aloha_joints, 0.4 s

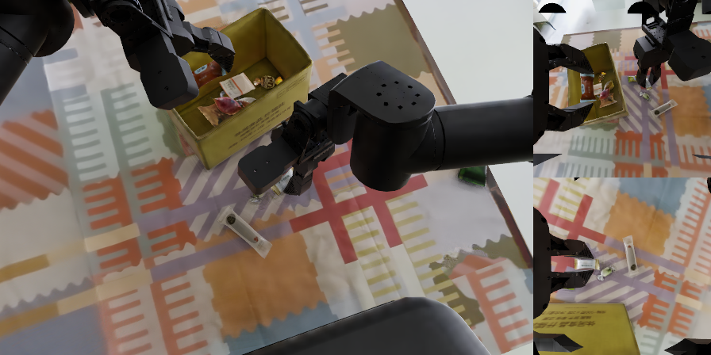R joints -54 -49 78 -127 9 55 73, 345 -101 36, -6 17 -98, 94 34 0, 25. L joints -87 19 -82 -63 -11 -45 -73, 503 -21 192, 7 -33 -94, 1 94 -33, 66. Camera 151 2 793, 27 -9 -96, -33 -94 0
[-1.520, 0.328, -1.427, -1.098, -0.189, -0.783, -1.282, 0.61, -0.935, -0.864, 1.357, -2.215, 0.154, 0.964, 1.282, 0.23]

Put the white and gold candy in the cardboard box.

[-1.520, 0.328, -1.427, -1.098, -0.189, -0.783, -1.282, 0.59, -0.951, -0.873, 1.347, -2.240, 0.148, 0.979, 1.300, 0.22]
